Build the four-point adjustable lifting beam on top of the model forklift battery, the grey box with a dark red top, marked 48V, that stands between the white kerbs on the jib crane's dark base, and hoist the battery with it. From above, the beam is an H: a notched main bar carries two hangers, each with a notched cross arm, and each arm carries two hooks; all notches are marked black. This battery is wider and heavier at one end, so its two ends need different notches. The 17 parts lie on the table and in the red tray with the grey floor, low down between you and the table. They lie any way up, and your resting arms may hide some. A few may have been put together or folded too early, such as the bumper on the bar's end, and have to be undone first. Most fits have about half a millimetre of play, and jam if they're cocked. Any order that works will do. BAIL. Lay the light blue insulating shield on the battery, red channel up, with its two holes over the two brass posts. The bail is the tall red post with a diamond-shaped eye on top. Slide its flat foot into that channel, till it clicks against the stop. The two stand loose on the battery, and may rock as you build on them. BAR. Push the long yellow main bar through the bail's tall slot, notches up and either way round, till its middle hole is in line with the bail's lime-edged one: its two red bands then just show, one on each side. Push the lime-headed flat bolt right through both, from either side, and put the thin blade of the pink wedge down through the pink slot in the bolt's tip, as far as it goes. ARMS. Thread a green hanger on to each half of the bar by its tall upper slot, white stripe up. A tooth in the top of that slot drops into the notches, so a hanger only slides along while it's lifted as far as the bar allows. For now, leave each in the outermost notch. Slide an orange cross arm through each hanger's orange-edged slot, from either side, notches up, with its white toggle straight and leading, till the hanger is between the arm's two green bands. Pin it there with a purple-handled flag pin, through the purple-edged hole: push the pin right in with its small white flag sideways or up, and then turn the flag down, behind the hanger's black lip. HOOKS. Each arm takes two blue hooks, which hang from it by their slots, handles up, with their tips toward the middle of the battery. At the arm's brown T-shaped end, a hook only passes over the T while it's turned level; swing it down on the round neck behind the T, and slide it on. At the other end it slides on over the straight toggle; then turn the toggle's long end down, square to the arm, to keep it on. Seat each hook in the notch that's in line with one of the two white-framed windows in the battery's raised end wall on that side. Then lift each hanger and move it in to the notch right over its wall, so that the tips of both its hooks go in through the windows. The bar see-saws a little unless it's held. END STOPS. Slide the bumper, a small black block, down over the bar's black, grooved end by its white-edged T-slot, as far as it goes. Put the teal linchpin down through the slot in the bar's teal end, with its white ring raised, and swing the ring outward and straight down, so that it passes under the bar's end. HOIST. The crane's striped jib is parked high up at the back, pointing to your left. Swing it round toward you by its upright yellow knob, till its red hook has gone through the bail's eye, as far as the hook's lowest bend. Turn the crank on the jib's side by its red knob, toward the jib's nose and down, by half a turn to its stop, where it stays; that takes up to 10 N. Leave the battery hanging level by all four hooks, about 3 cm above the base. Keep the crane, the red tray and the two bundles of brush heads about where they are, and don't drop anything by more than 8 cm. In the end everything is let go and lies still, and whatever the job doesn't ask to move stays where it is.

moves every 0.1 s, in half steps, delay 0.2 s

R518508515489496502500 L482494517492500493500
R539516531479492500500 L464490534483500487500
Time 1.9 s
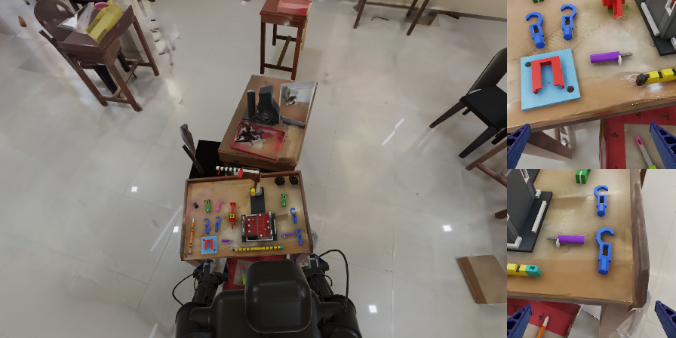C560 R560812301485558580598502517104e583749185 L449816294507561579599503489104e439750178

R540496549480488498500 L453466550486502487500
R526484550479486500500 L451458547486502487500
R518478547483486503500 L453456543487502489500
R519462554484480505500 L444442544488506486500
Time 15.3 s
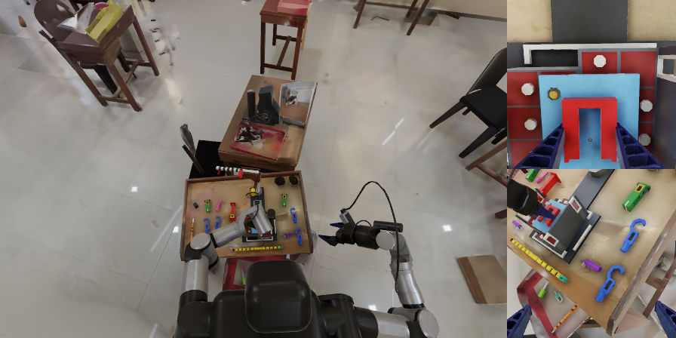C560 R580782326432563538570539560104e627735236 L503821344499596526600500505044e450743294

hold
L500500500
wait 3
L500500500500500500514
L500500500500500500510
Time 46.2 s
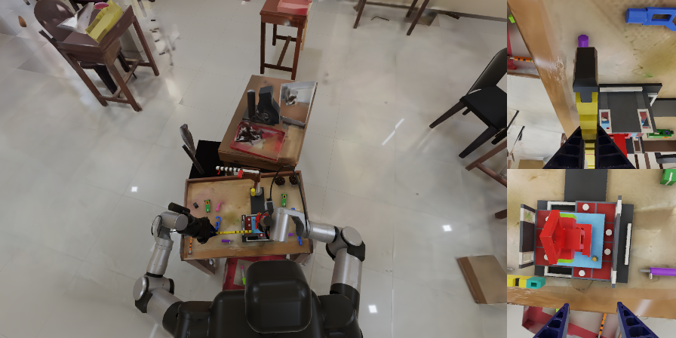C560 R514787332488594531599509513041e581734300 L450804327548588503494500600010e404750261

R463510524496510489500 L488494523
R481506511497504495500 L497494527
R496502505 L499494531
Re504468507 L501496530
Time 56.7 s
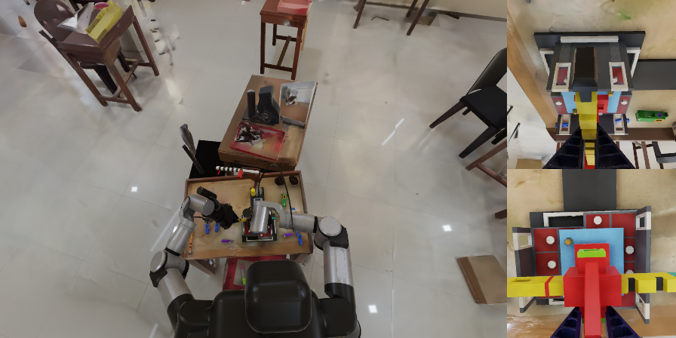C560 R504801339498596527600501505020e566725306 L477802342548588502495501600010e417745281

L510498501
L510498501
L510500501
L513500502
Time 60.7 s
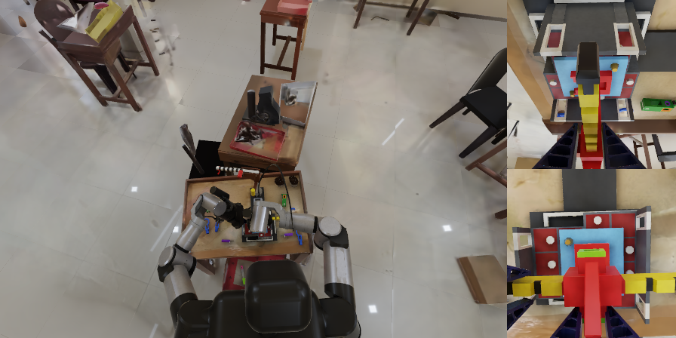C560 R504801339498596527600501505020e566725306 L490800343548588502495501600022e423745284

L452446493504504502507
L439466482506510506507
L451486482503508505505
L467504471504514507500
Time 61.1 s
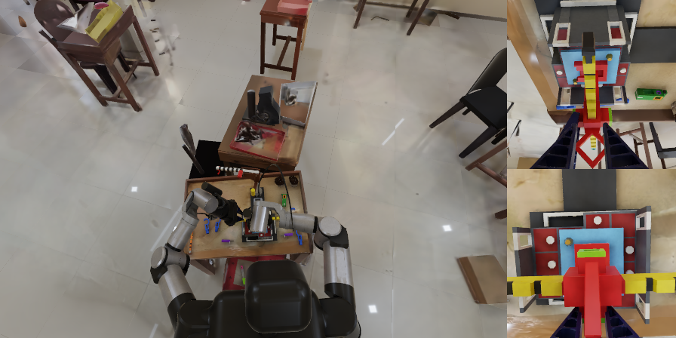C560 R504801339498596527600501505020e566725306 L482789342547588502497499600026e418741284

L469518453507524512500
L476534442510528513500
L491544440510530513500
L498538453506522510500e480500481
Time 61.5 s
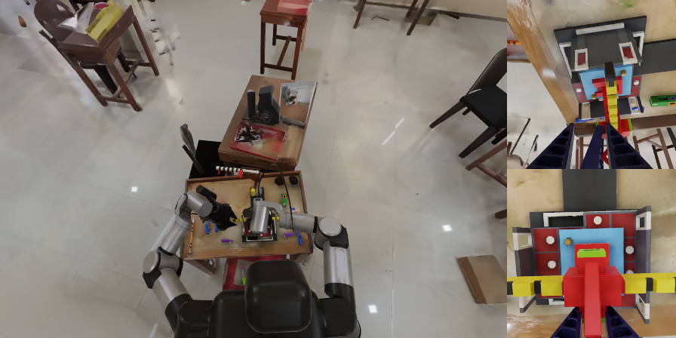C560 R504801339498596527600501505020e566725306 L475790335542591501510495599029e412740280

L503538457506522510500e485498486
L504546451510526513500
L508544449508524509500
L508542449506522510500
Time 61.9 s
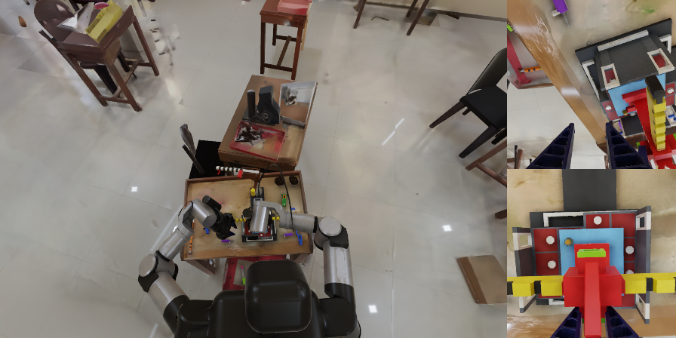C560 R504801339498596527600501505020e566725306 L474798326534594500527490596029e409741276

L507546448509524511500
L509544448508524509500
L506544446506524510500
L505546444509528511500
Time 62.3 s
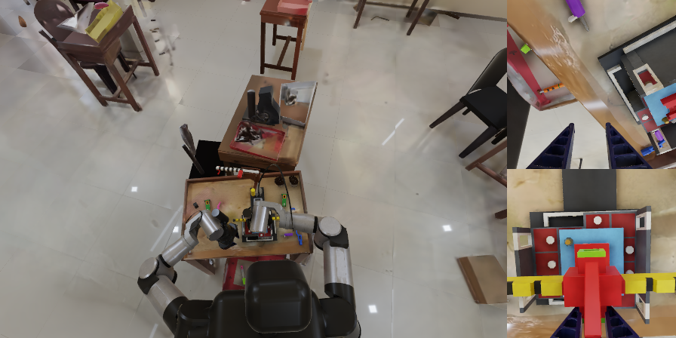C560 R504801339498596527600501505020e566725306 L476807316527596500544487589029e408744273

L505540449506524510500
L502540448506524510500
L499544445509526511500
L499540445506524510500
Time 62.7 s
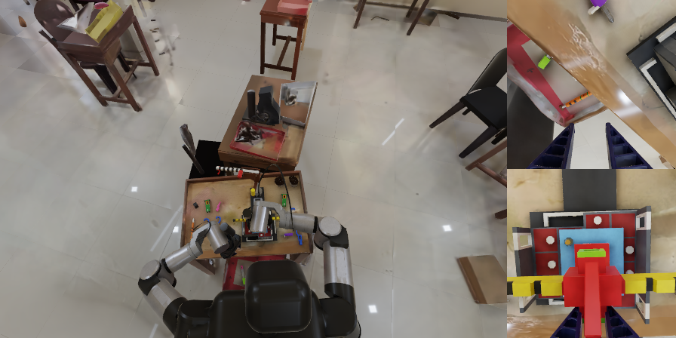C560 R504801339498596527600501505020e566725306 L476816307519598502559487580029e407747270

L495538447506524510500
L491542445509526511500
L492540447505524509500
L490542450505522509500
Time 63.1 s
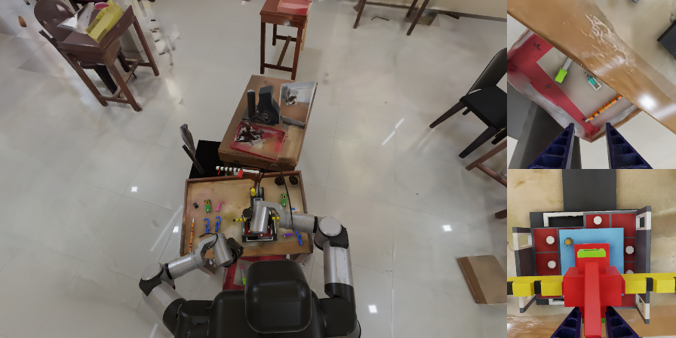C560 R504801339498596527600501505020e566725306 L475824297512599506573487567029e407750266

L486548452507524512500e503526468
L490548446504524511500e504526467
L494550453505522509500
L494558457505522509500
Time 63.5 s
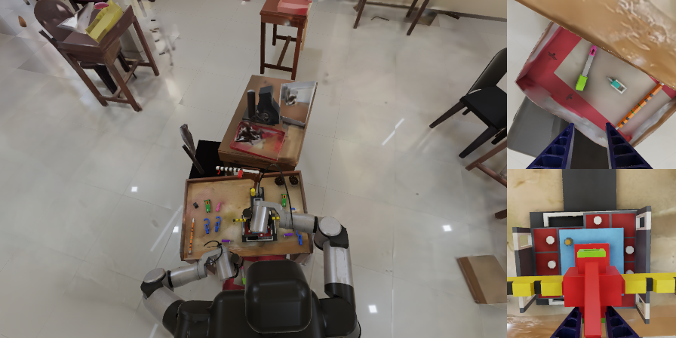C560 R504801339498596527600501505020e566725306 L473833288505599510584490553029e407754261

L492564454506522510500
L494542469504514507500
L500546472501512506500
L503560482504514507500
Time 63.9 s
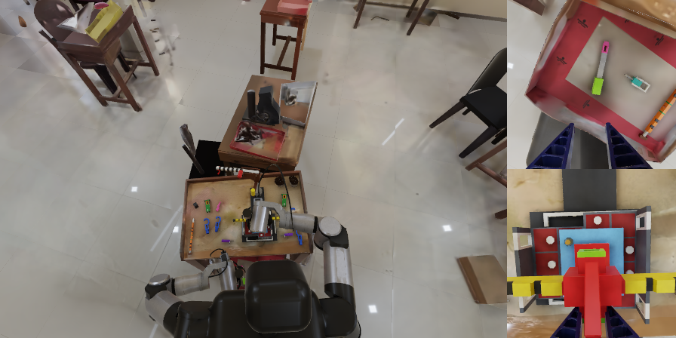C560 R504801339498596527600501505020e566725306 L472844281501599515591493540029e409758256

L503572468502516508500
L500548479501510506500e518524476
L503548482500508504500e523526475
L512562489503508505500
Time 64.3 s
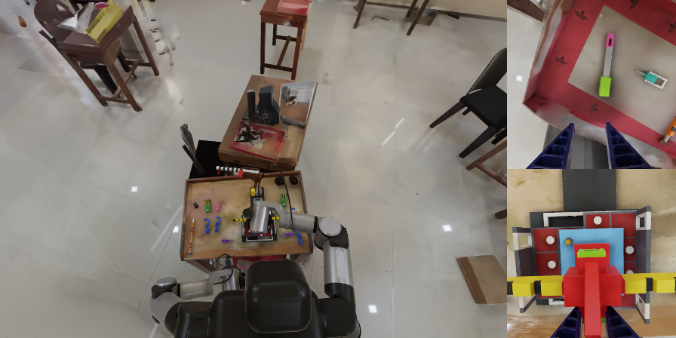C560 R504801339498596527600501505020e566725306 L473855277498598518595496531029e413763254

L508552486500508504500
L508540491500504504500
L511538498502504503500
L513538495
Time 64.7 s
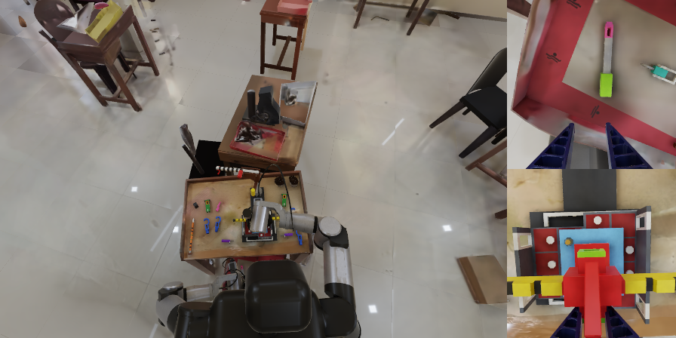C560 R504801339498596527600501505020e566725306 L475865275497598520597498526029e419768251

L507534496
L510532497501502502500
L510532497501504502500
L507530496
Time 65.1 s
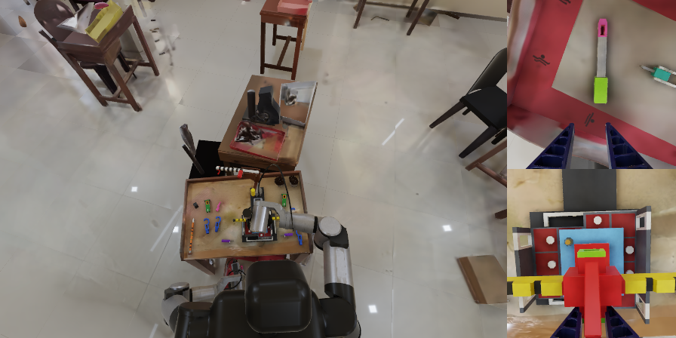C560 R504801339498596527600501505020e566725306 L478871275496598521597498524029e424770251

L505524497
L505518497499502503500
L502512496
L502510499e509506488
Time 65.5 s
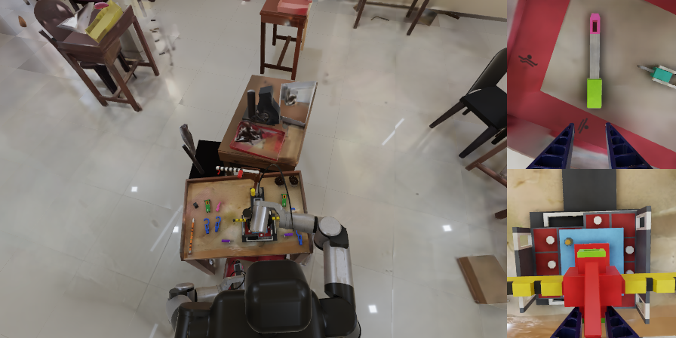C560 R504801339498596527600501505020e566725306 L480877275496598521597499523029e428772250

L501510502e507506489
L502512496500500500500
L502512499
L502512496501502502500
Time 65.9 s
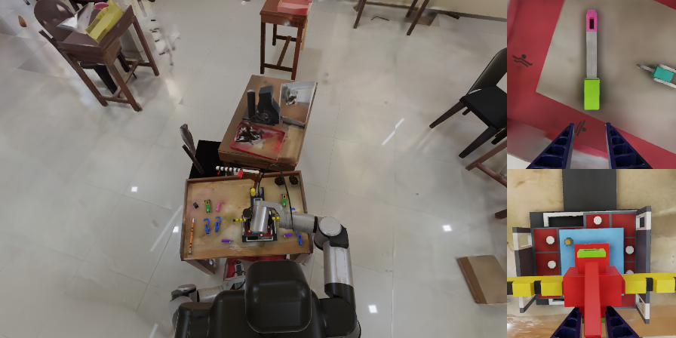C560 R504801339498596527600501505020e566725306 L481879275496598521598500522029e430774249

L502510496
L501506495
L498502497
L498502497
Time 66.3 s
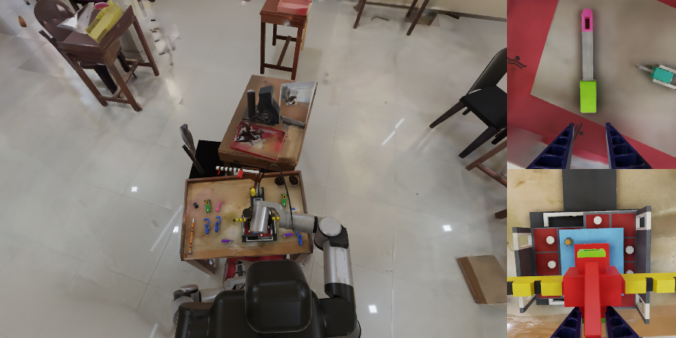C560 R504801339498596527600501505020e566725306 L482880275495597522598500521029e432774249

hold
hold
hold
hold
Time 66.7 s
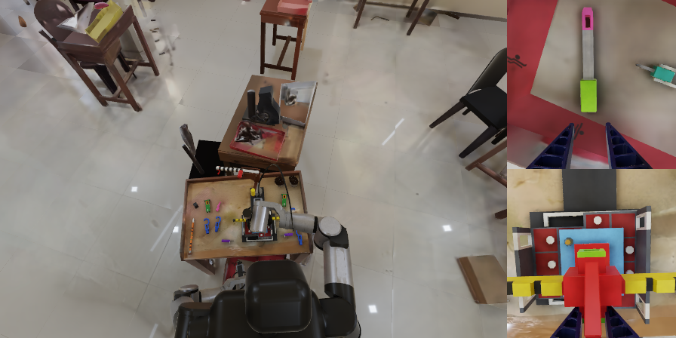C560 R504801339498596527600501505020e566725306 L482881275495597522598500521029e432774249

L497518502501500497500
L496534505
L492534502499500498500
L498526504
L498522504
L501518506
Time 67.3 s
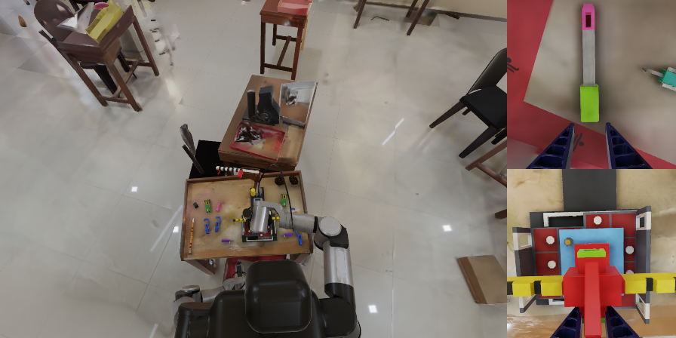C560 R504801339498596527600501505020e566725306 L481886275497598522598498521029e434775248

L500514507
L500510507
L500506504
L500506504
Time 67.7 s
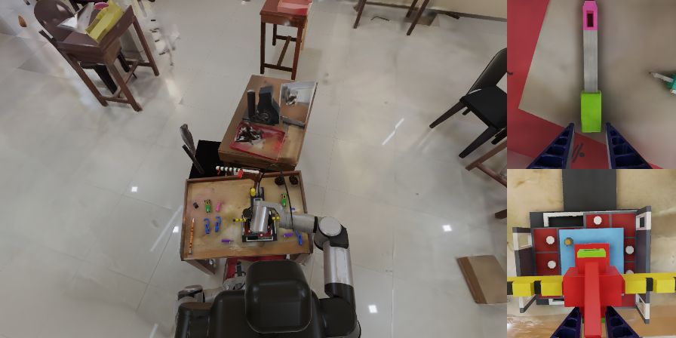C560 R504801339498596527600501505020e566725306 L481890276497598522598498521029e436776249

L501508506
L501510506
L500508504
L500504504502500499471
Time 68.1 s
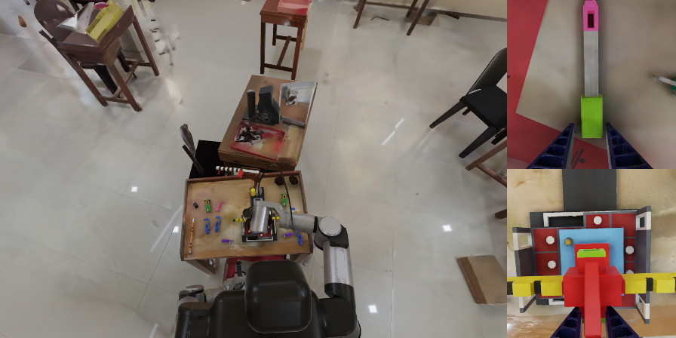C560 R504801339498596527600501505020e566725306 L480892276497598522598498521029e438776249

L500500504502500499471
L501500502500500500484
L500500500500500500484
L500500500500500500484
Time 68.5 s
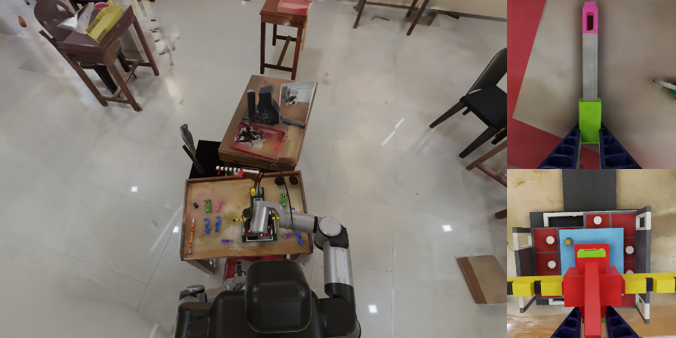C560 R504801339498596527600501505020e566725306 L481892277498597522598497521017e438776249

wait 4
L502482499
L501464497
L505444488
L507432480
L511456487
L510484497
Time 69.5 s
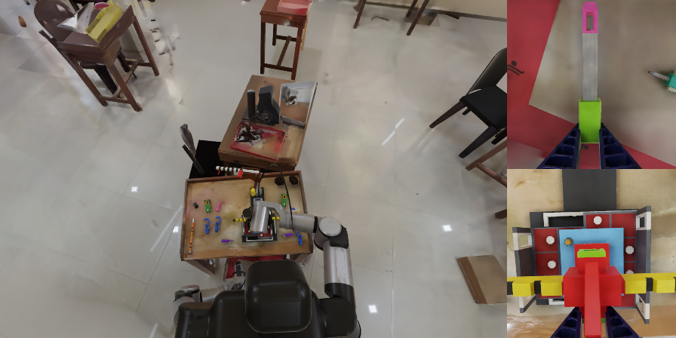C560 R504801339498596527600501505020e566725306 L480884275497597522598499521017e433775248

hold
hold
hold
hold
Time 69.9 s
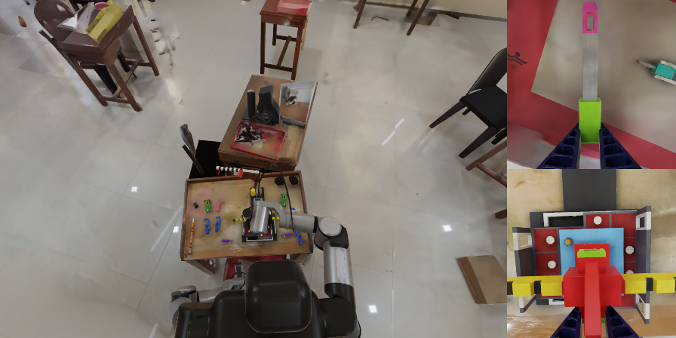C560 R504801339498596527600501505020e566725306 L481881274498598522598498521017e430774248

R500502500500500500514
R500502500500500500513
R500502500499500498511
hold
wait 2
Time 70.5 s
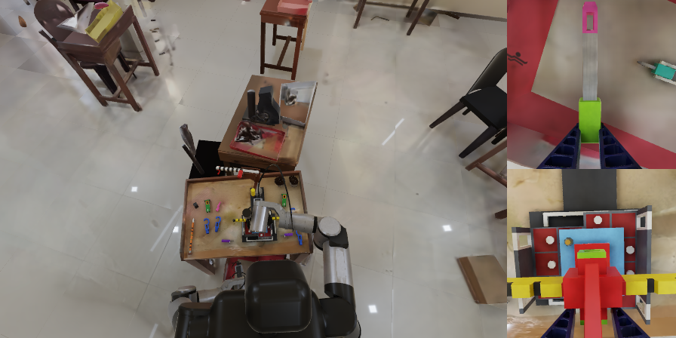C560 R504802339498596526600501504031e566725306 L481881274498597522598498521017e430774248

R501482495
R501466490
R497444488
R498432485
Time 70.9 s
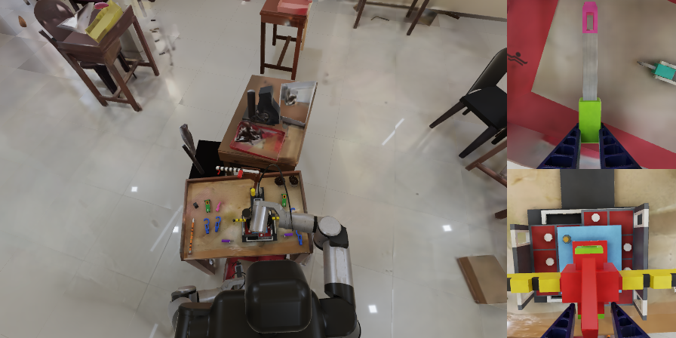C560 R505800338499597526600500505031e566724306 L481881274498597522598498521017e430774248

R496450493
R504492484512488500509
R514520469521476497509
R518526467522468494505
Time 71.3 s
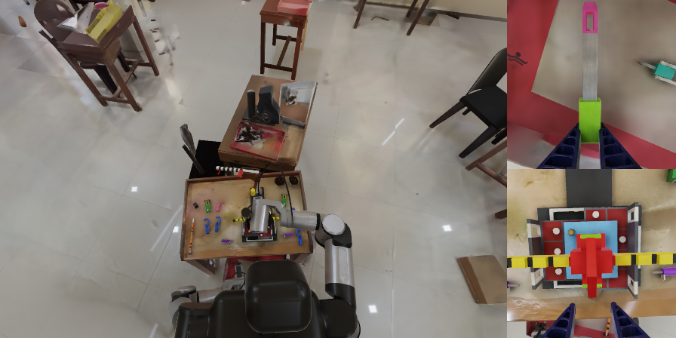C560 R505790336498596528600500506033e568719307 L481881274498597522598498521017e430774248

R516518479525468495500
R518514492525470495500
R516514491525472495500
R514512496527472494500 L484486488497502499490
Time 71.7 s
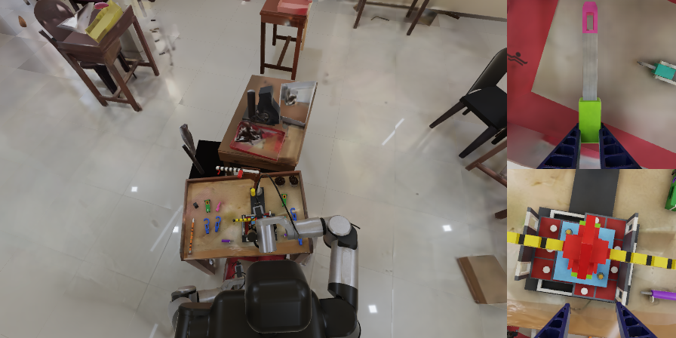C560 R508793333494589544596494526040e575721306 L481881274498597522598498521017e429774248

R513512495525472495500 L471472478495502499490
R515510498524474493500 L460464467492502498490
R514508496522476494500 L463458464491502496490
R510506497516484495500 L468466472492500498490
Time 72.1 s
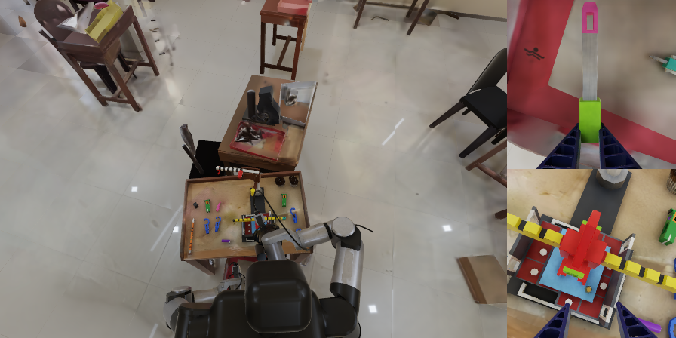C560 R511795333487579559589484542040e580722304 L476877271498598520598498521017e424771247

R510508497514486496500 L474460478491502496490
R508504502518484494500 L467450480487502494490
R511508498518482494500 L462444483487502494490
R509506499518484494500 L469438495487502494490e449456499
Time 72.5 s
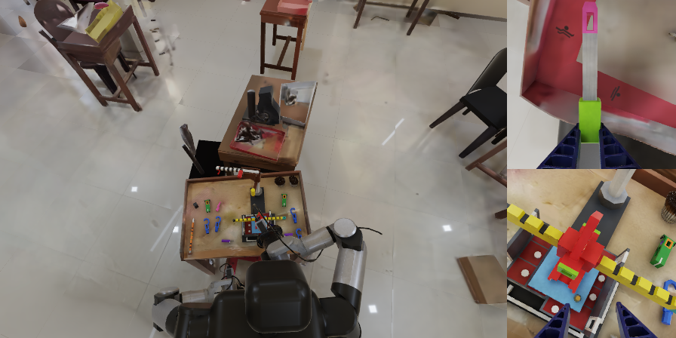C560 R513795334481571568583474550040e583723303 L469869265500599512598497521017e414765246

R510508497516484495500 L474436499487504494490e453454502
R509506499518484494500 L473434502488502491490
R508508498511490496500 L482454501492502493490
R508506498511490496500e517524486 L493452516496502493490
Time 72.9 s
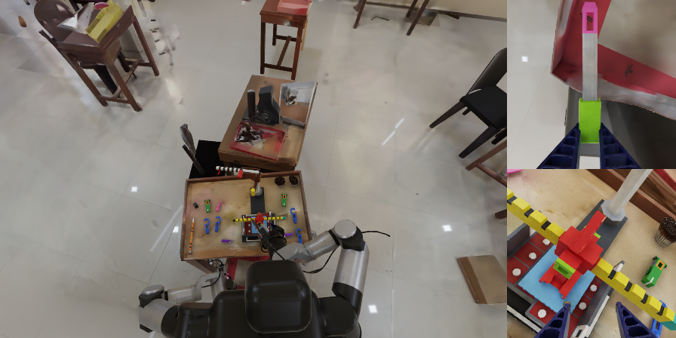C560 R514796334474562574575465556040e586725302 L462856263505600501598495520017e403756247

R507502500516488495500e526528481 L497440518493504492490
R510508497516488495500 L494430529495504491490
R506506499510490497500 L498452520496502493490
R508506498511490496500 L507454524499502494490
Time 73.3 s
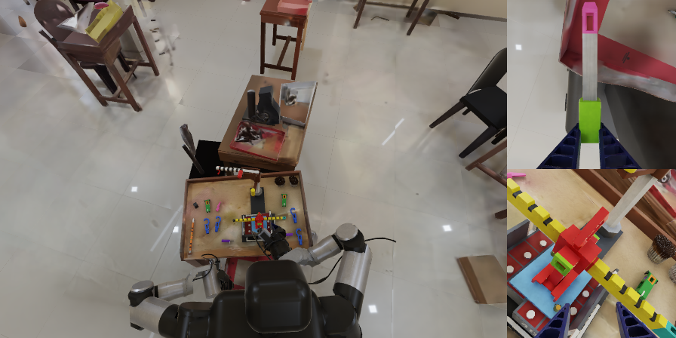C560 R515796334469554578569456558040e590729299 L459845264510599495598491519017e397747250

R505502501518488494500e531530473 L514444529500504493490
R511510498517486493500e537538465 L516434539502504492490e491474512
R510508501511492498500 L511456526501502495490e494486506
R507504500512492497500 L519460528505502497490
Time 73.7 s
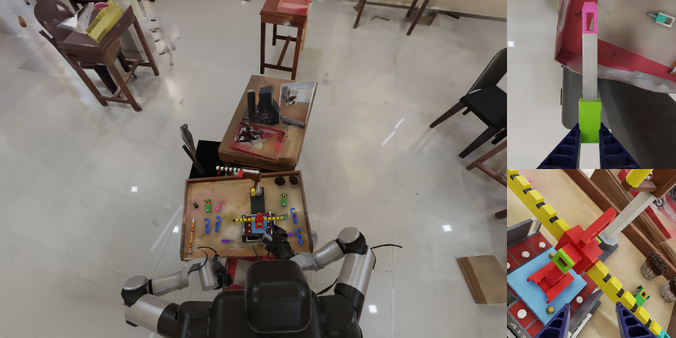C560 R516796334463546581562447558040e594732296 L460834269514599493598487517017e394740254

R506504499516488495500 L529452530507502496490
R510508497517486493500e535526464 L537442541510504494490
R509508499512490493500e534530459 L525460527505502497490
R510508501511494496500 L530464529508502498490
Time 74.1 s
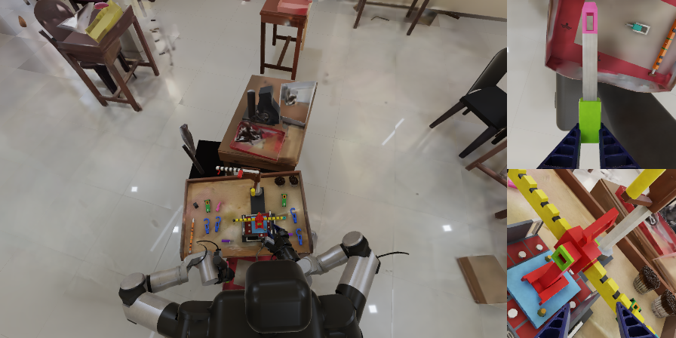C560 R517796334457538582556440557040e598735292 L464824275517598496597484516017e394738257

R505500501517488497500 L539458531510502501490
R508508498518486494500 L547450538513504499490
R508510498510492494500e524520465 L535466528509504499490
R505508497510492494500e527522459 L537472527508504502490e533522534
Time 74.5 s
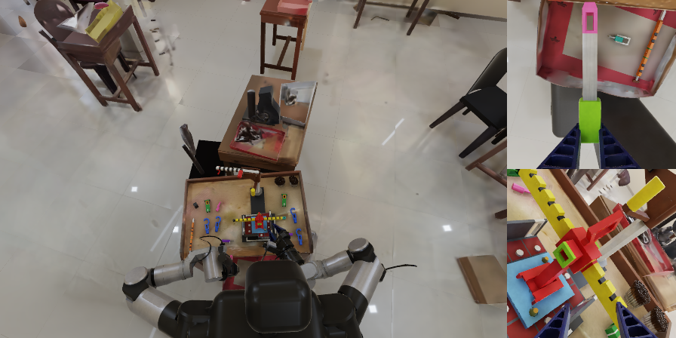C560 R518796334451530582549432554040e603739286 L470816281517599502598483514017e397738263

R507502500516490495500 L546468531512502505490
R510506501519486493500 L555460540515502505490
R509508499513490495500 L540472525509504504490
R508508498512490493500e516510472 L539478528510504506490
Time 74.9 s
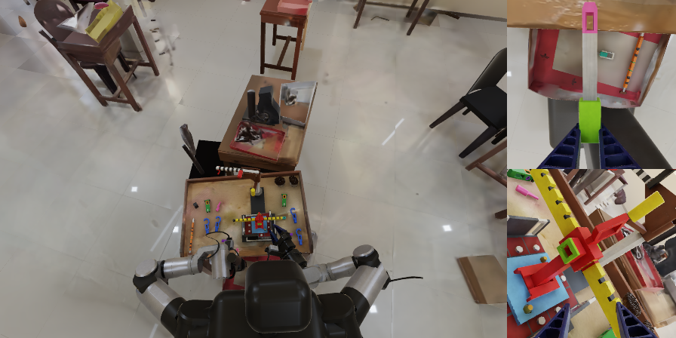C560 R518797333446523581542424550040e607741281 L479809287515599509598484511017e405742271

R504504495517488493500e519514468 L545480534510502510490e566486566
R512508500519488493500 L558474540512502509490e579474577
R507506500511492496500 L532484528508502507490
R509510499512490493500 L535490528506502506490
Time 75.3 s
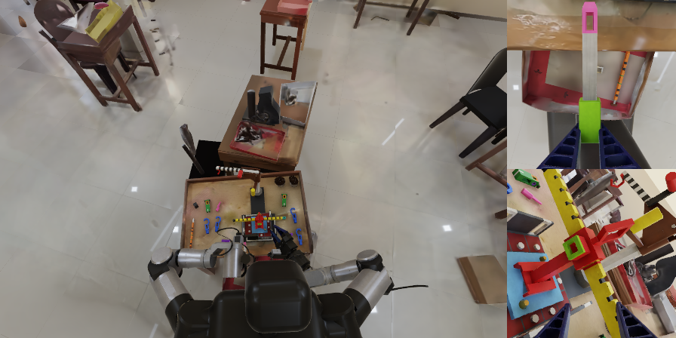C560 R519797333439517578534417544040e610743277 L488804293510598516599488509017e417742282

R505506497520484491500 L545492539506502510490e568468551
R510510501518486492500e510506481 L543490538507502508490e560456548
R510508501520484491500e510508481 L536494542507502508490
R513508502525482488500 L538498543505500509490
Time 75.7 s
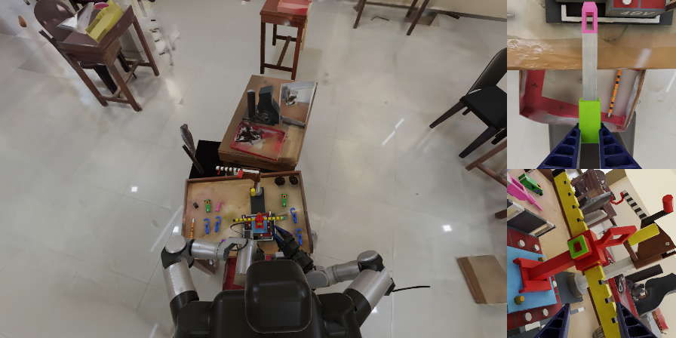C560 R520798332433510573527411537040e610743276 L496802300505598521600493507017e429738292

R511508503518488492500 L524498530503500505490e536466523
R509508504518486492500 L518498524502500503490e525460520
R505504504524480489500 L520498530503500505490
R508506507516488491500e501504495 L518500520
